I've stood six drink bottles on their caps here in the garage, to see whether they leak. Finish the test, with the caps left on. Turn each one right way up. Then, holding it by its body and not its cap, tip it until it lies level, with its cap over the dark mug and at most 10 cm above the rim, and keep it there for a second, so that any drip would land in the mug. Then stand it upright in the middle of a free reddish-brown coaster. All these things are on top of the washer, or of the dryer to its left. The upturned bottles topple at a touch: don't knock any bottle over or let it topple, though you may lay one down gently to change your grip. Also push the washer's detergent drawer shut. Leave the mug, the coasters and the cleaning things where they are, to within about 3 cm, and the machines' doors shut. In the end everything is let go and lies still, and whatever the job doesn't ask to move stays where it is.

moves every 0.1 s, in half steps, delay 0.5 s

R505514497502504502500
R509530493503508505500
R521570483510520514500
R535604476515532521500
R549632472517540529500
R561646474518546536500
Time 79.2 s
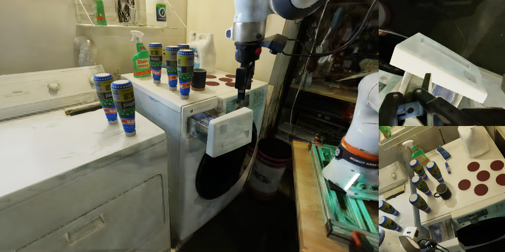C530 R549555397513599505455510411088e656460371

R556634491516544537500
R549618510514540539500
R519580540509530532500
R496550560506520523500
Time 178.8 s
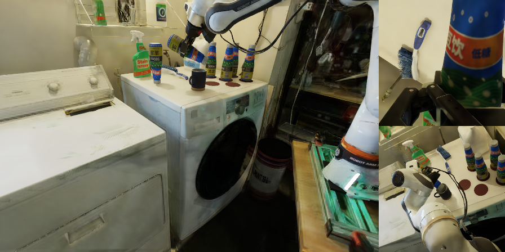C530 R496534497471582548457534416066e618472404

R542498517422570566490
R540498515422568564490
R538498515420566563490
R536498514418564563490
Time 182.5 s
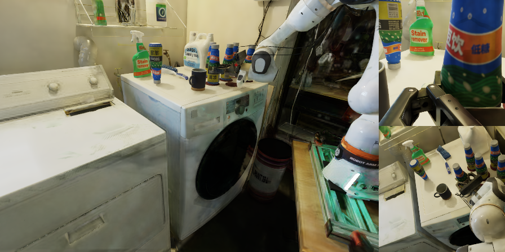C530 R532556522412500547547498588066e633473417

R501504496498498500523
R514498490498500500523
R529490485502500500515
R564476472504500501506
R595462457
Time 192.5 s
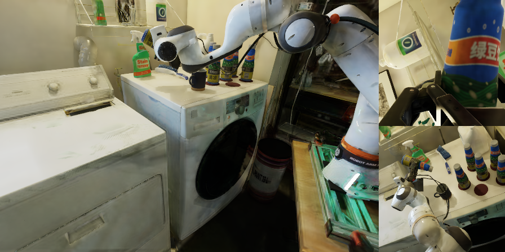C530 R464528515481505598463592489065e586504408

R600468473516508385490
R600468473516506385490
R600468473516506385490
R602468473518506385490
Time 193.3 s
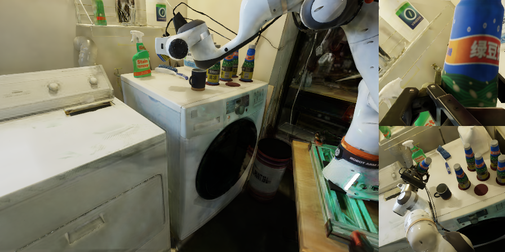C530 R482527510489504599575566505065e595488401

R543464487511502471490
R532464491508502487490
R525464494509502497490
R521462496508502501490
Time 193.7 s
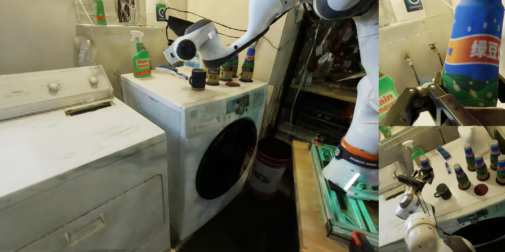C530 R493527508492504600598516507065e600482398

R521462496508502503490
R519462495507502505490
R517466495507500505490
R513478496505500505490
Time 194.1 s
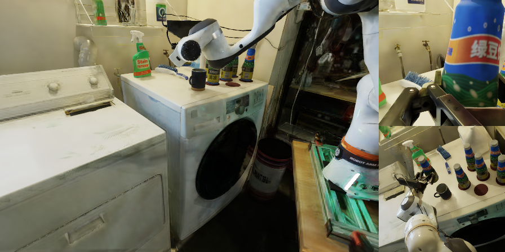C530 R497527507493504600600498507065e603479397

R509490497
R502502500
R498506502
R496506501
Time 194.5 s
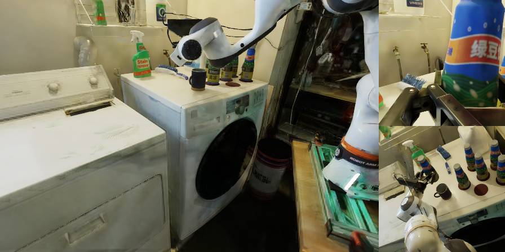C530 R498524506493502600600497507065e604478396

R496502501
R495502503
R495500503
R495500503
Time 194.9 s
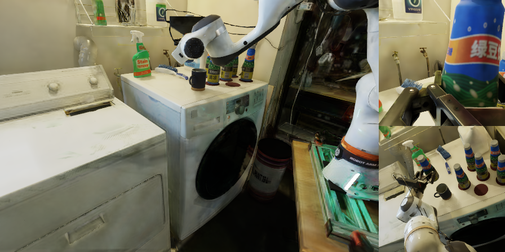C530 R500522506493500600600498507065e606477395

R495500503
R495500503
R495500503
R495500503
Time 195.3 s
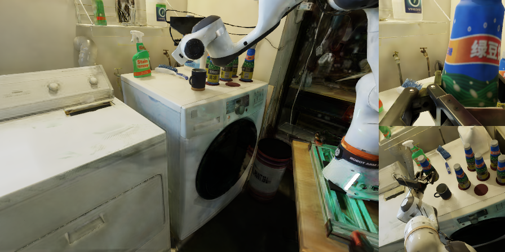C530 R500522506493500600600499507065e605477395

R495500503
R495500503
R495500503
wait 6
R511498496500500490490
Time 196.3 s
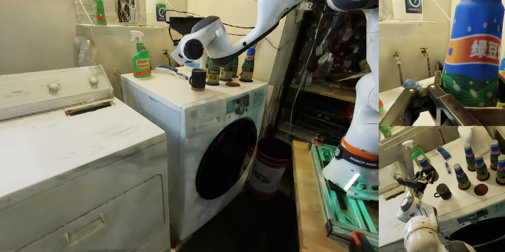C530 R499522506493499600600499507065e605477395

R519496493502500478490
R545496484503500448490
R570498473503500421490
R598506462506500397490
R618512451506498383490
R631528448505496377490
R639540447506496373490
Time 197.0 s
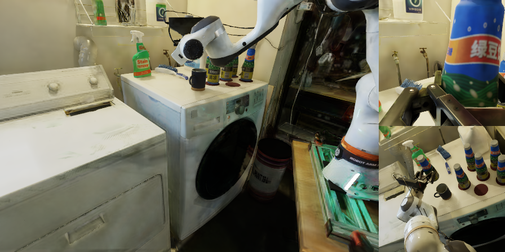C530 R500522506493499600600494506065e605477395

R642552453506496373490
R641560457508496373490
R628560463508496386490
R615556467508496398490
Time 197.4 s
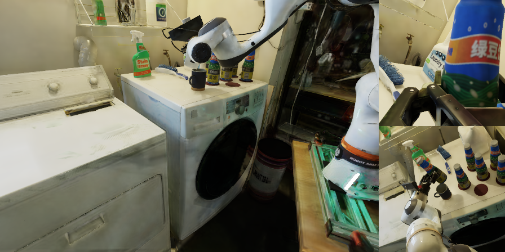C530 R510524505494498600585448504065e611473393

R588540473505496422490
R567526477504496442490
R544510479502496464490
R531500483502498478490
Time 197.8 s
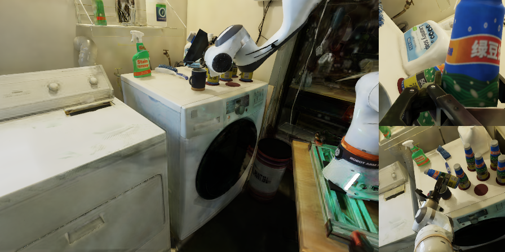C530 R527531502492498600539408501065e621467391

R523494486500498488490
R518494487499500492490
R518494487499498494490
R518494487499500494490
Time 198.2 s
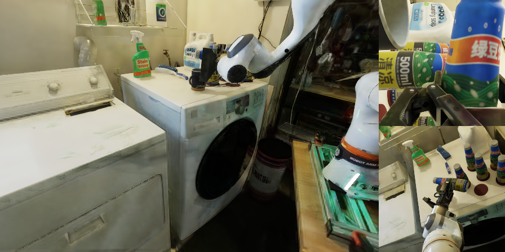C530 R538538500490498599503400498065e626465390

R516494489
R512494492
R505496493
R501500496
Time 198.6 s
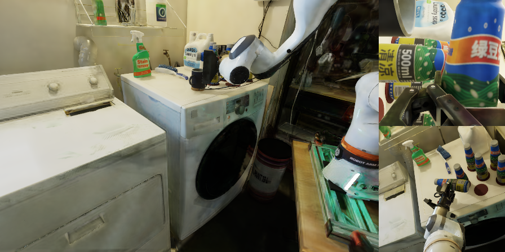C530 R539538500490498599498400498065e627465389

R498502500
R496504499
R494504501
R496504501
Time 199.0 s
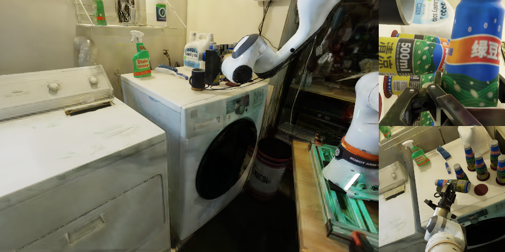C530 R541537498489498599496400498065e629464389

R496504501
R497504504
R497504504
R497504504
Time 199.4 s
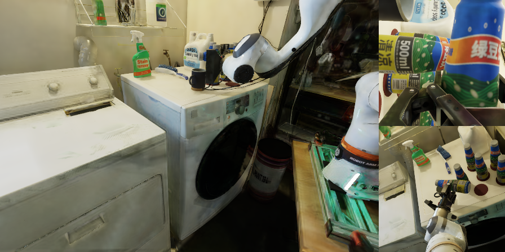C530 R542537498489499599495400498065e630464388

R497504504
R497502504
R497500504
R497500504
R497498504
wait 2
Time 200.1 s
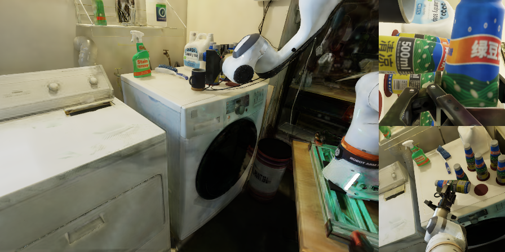C530 R542537498489499599495400498065e630464388

hold
hold
hold
R517496507498500522490
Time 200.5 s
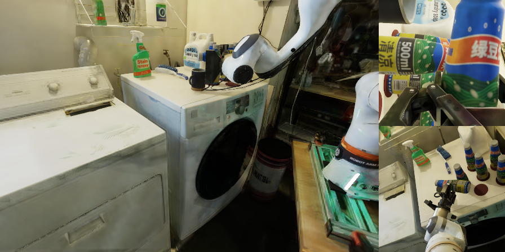C530 R541537498489499599495400498065e630464389

R531490518496502544490
R556484530493502576490
R574476539491502600490
R586474543490500614490
R591476546491498620490
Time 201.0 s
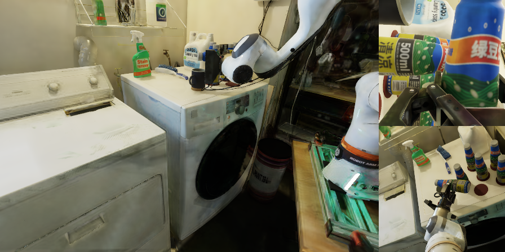C530 R541537498489498599496400498065e629464389

R589486548491496620490
R585494549489496620490
R576510554490496618490
R569522557490498616490
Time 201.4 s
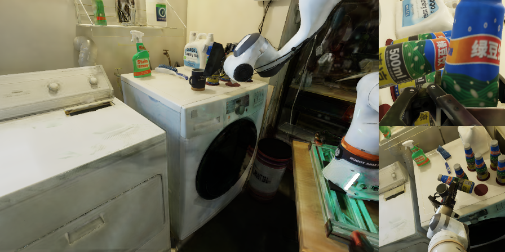C530 R548536504494497600533405500065e631464389

R558546551491498602490
R544566548493498590490
R523584530494498558490
R505596517497496532490
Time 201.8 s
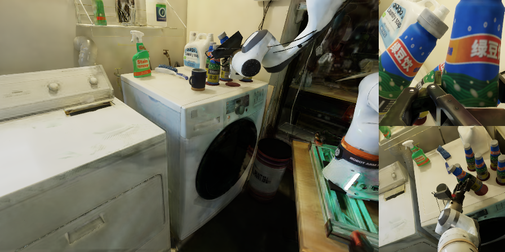C530 R560535513498497600581441500065e635463390

R491584505498494512490
R487564502499494504490
R487538502
R488522500504494501490
